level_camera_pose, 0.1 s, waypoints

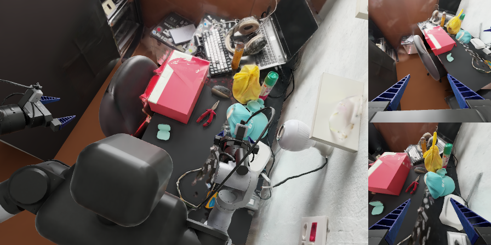R 213 908 354, 19 59 79, 97 1 -24, 103. L -448 791 418, 57 59 57, 71 0 -71, 103. Camera 1138, 0 91 41, 100 0 0
R553727339519559579597501476103 L388698354557559557571500429103

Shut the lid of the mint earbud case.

R548727344
